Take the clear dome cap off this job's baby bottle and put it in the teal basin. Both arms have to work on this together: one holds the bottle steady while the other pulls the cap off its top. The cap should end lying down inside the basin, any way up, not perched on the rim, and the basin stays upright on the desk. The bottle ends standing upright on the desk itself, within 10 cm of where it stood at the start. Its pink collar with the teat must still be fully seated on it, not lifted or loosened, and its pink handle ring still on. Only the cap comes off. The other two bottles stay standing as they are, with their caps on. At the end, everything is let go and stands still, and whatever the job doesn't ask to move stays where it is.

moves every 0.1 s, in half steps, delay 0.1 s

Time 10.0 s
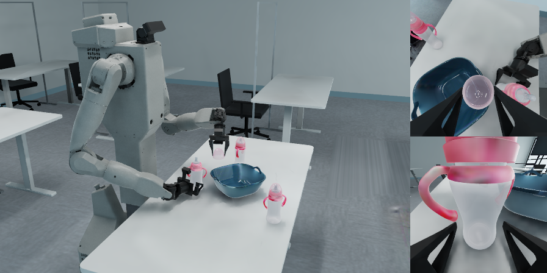C521 R486733692559517579580500440089e353682654 L517692686493576436401500511058e444685789

R484496482 L551518486500502500490
R483496485 L542522484498504499490
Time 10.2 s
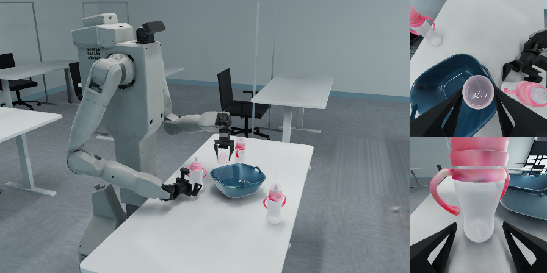C521 R485732690559518579580500440089e352682652 L522697685491577437401499512058e448685787

R483494483 L546536486499506497490
R479494479 L552554487500504500490
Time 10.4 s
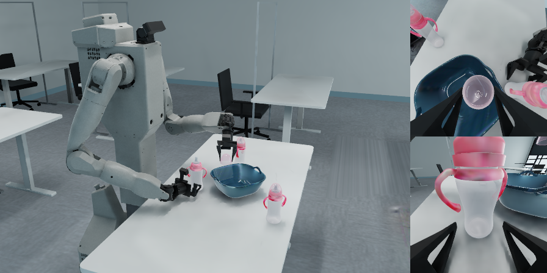C521 R483732688559517579580500440089e351681651 L526699684490577437401499514058e450684785

R484496482 L538536489
R484496482 L528536487498502499490
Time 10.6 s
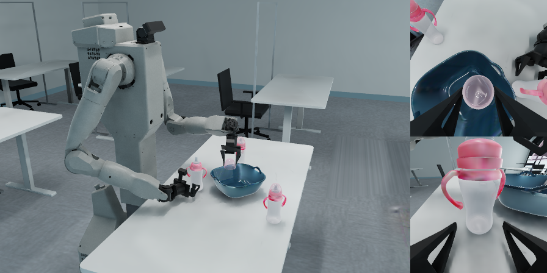C521 R482732686559518579580500440089e350681650 L531705684490577437401499515058e452684783

R482494481 L526548486498506499490
R479494479 L532564488
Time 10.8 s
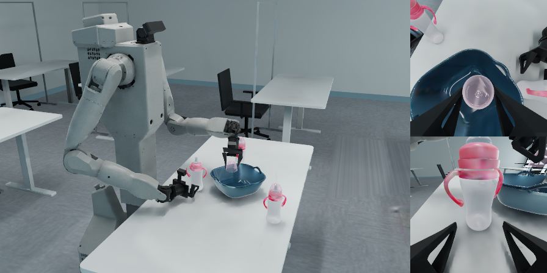C521 R481731685559517579580500440089e349680649 L533708683489577437401500517058e454684782

R483496483 L524544491500502500490
R483496483 L516542490
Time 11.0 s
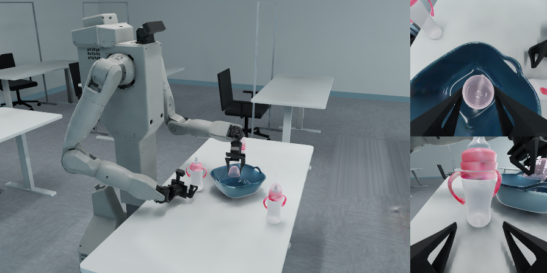C521 R479731682559518579580500440089e347679648 L536715683488577438402499517058e455683780

R484492482 L514552489496502498490
R481494480 L512562488
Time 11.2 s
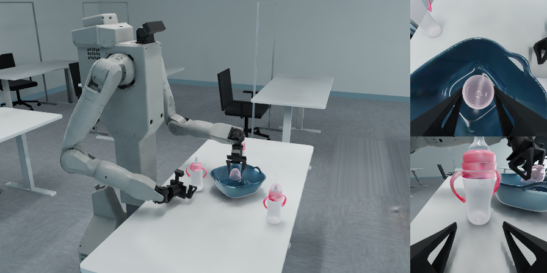C521 R478731681559517579580500440089e346678647 L538719683488577437402500518058e455683779

R484496482 L506552492499502502490
R486496487 L504538491
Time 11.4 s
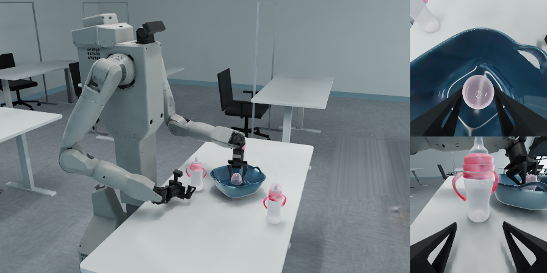C521 R477730679559518579580500440089e345678646 L539726683488577437402500519058e455683778

R488496492 L507528490
R491496491 L507524490
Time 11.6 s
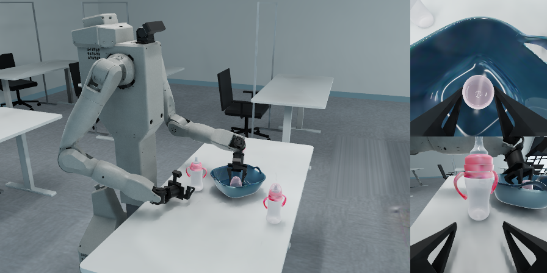C521 R476730678559518579580500440089e344677646 L539730683487577437402499519058e455683777

R490498493 L504520491
R492496494 L502516492
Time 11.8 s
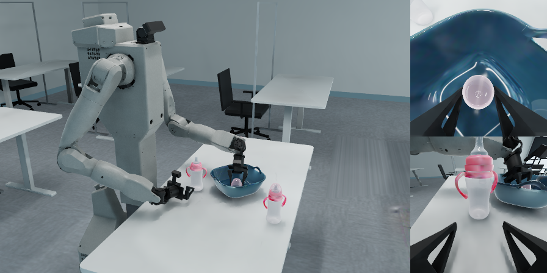C521 R475730677559518579580500440089e344677645 L539733683487577437402499519058e456683776

R494496495 L504512491
R495496496 L504510491
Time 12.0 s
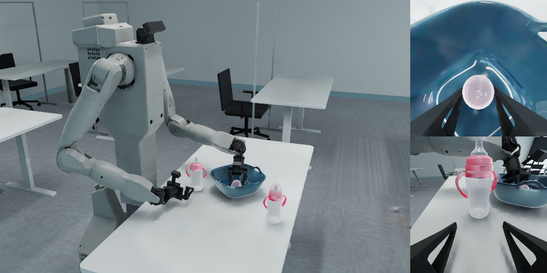C521 R474730676559518579580500440089e343677645 L539735683487577437402499519058e455683776

R495496496 L504510491
R494496495 L502510490
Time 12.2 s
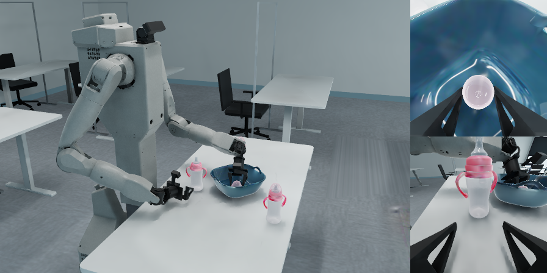C521 R474730676559518579580500440089e343676645 L539736683487577437402499519058e456683775

R493496497 L502508490
R495498497 L502502490
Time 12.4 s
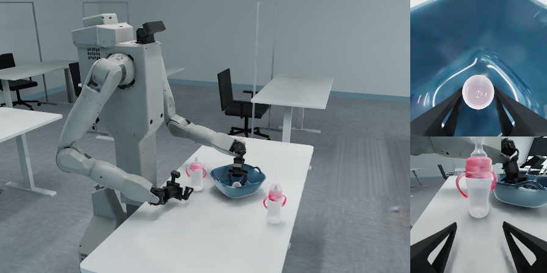C521 R474730675559518579580500440089e343676644 L539737683487577437402499519058e456683775

L502496490
L504494491
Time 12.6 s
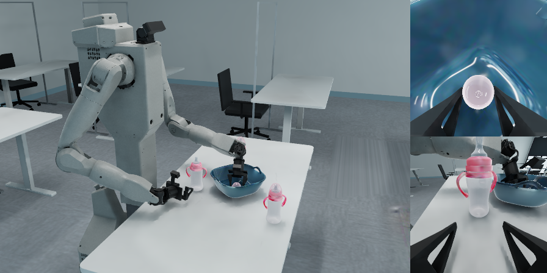C521 R474730675559518579580500440089e343676644 L539738683487577437402499519058e456683775

L504494491
L503496493
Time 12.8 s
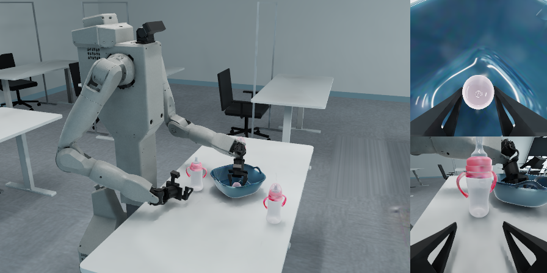C521 R474730675559518579580500440089e343676644 L539738682487577437402499519058e456683775

L502500496
hold
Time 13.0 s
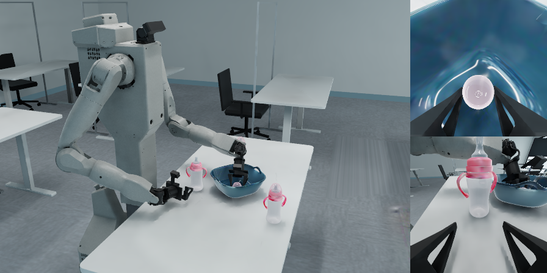C521 R474730675559517579580500440089e343676644 L540737681487577437402500519058e456683774

hold
hold
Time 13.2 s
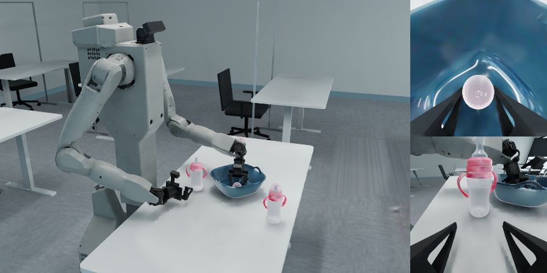C521 R473730675559517579580500440089e343676644 L540737681487577437402500519058e456683774

hold
L500500500500500500522
L500500500500500500522
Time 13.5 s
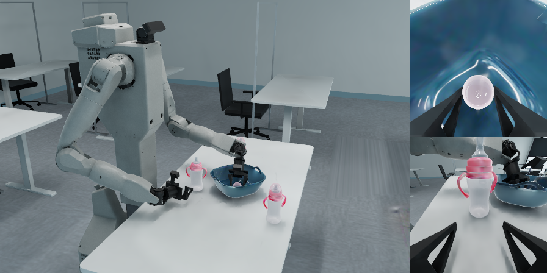C521 R473730675559517579580500440089e343676644 L540737681487577437402500519059e456683774

L500500500500500500520
hold
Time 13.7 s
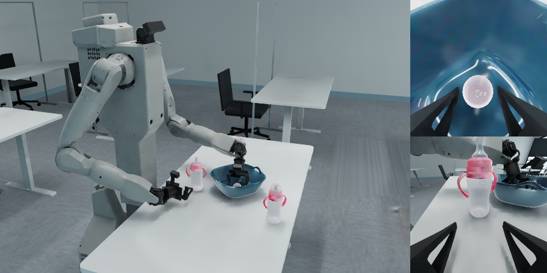C521 R473730675559517579580500440089e343676644 L540737681487577437402500519077e456683774

hold
hold
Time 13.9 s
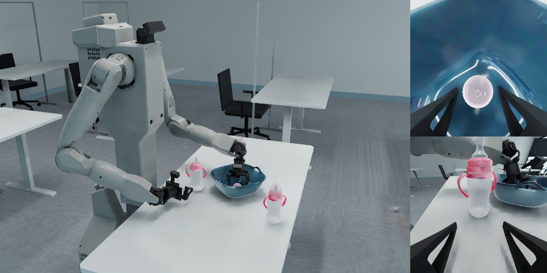C521 R473729675559517579580500440089e343676644 L540737681487576437402500519078e456683774

hold
L500476500
L500452500
L500412500
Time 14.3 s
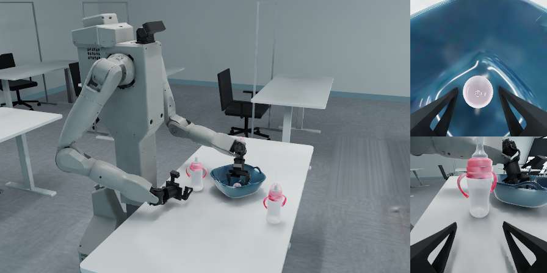C521 R473729675559517579580500440089e343676644 L540735681487576437402500519078e456683774

L501390503
L503382508
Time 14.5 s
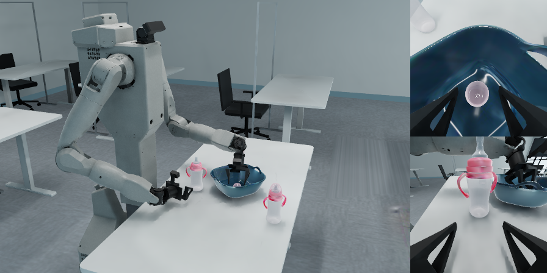C521 R473729675559517579580500440089e343676644 L539726679487576436402499520078e456683775

L507382510
L507426508
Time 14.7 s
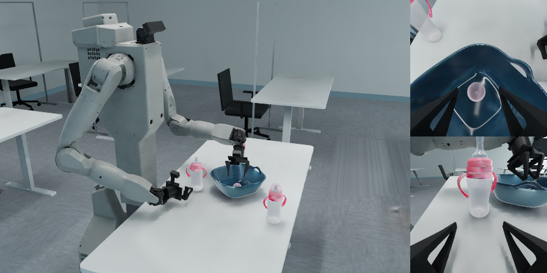C521 R473729675559517579580500440089e343676644 L538714679486576436402499520078e458683777

L508472506
L503504508
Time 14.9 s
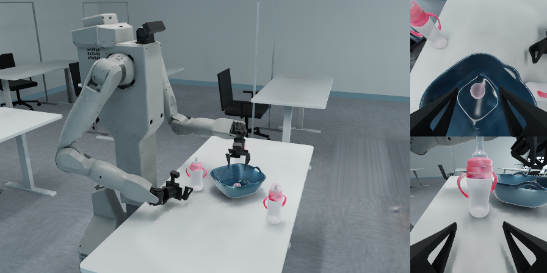C521 R473729675559517579580500440089e343676644 L539706679487575436402501521078e460682777

L498510510
L498506508
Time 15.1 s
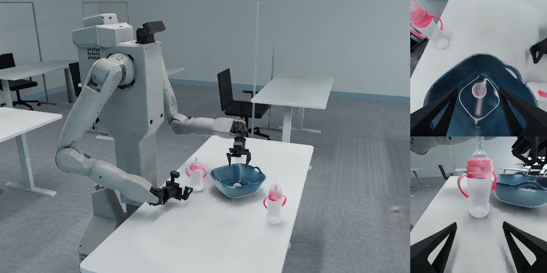C521 R473729675559517579580500440089e343676644 L539706679487576436402501521078e460682777

L500502504
hold
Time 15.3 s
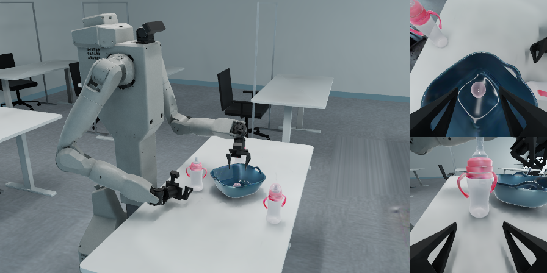C521 R473729675559517579580500440089e343676644 L539707680487576436402501520078e460682778

hold
hold
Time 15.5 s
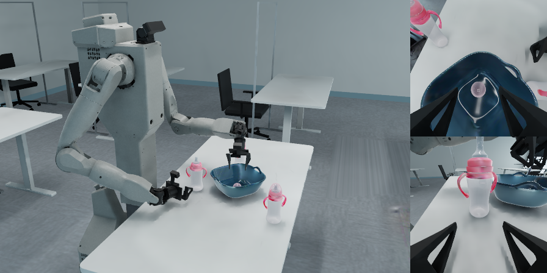C521 R473729675559517579580500440089e343676644 L539707680487576436402501520078e460682778

hold
hold
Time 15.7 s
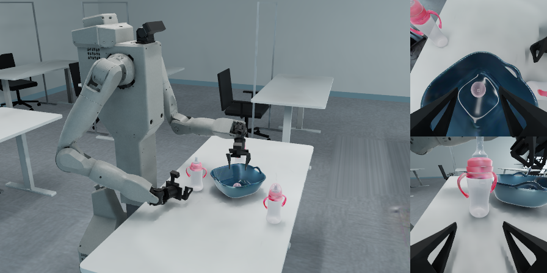C521 R473729675559517579580500440089e343676644 L539707680487576436402501520078e460682778

hold
hold
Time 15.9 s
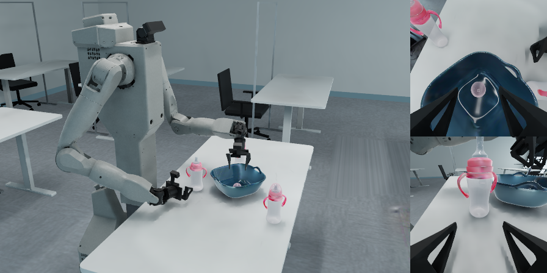C521 R473729675559517579580500440089e343676644 L539707680487576436402501520078e460682778

hold
hold
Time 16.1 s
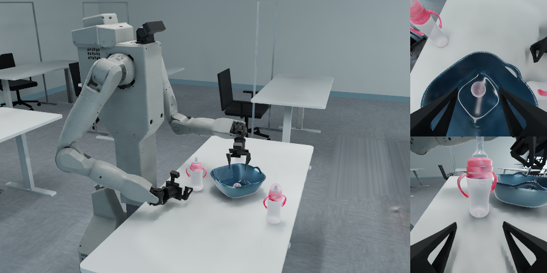C521 R473729675559517579580500440089e343676644 L539707680487576436402501520078e460682778

hold
hold
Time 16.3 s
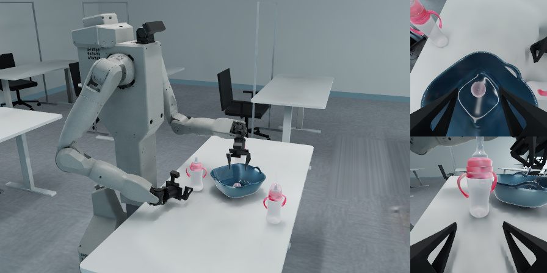C521 R473729675559517579580500440089e343676644 L539707680487576436402501520078e460682778

hold
hold
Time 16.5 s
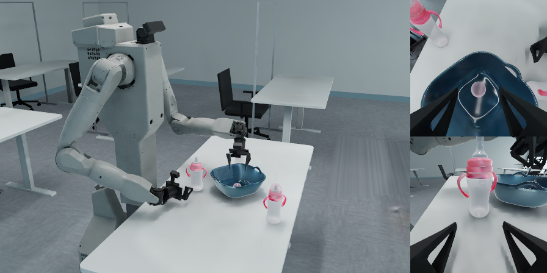C521 R473729675559517579580500440089e343676644 L539707680487576436402501520078e460682778

done
